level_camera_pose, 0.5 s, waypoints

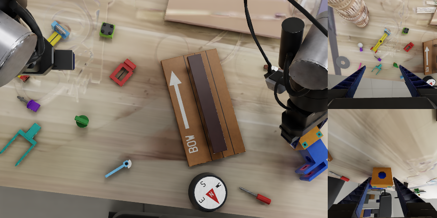R 405 811 82, 25 90 -37, 82 1 58, 69. L -152 667 180, 0 98 17, 100 0 2, 103. Camera 847, 12 98 16, 99 -12 0
R601703270525590463582501558069 L462667295500598517600500502103

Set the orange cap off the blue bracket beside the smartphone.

R602703270525589463582501557013
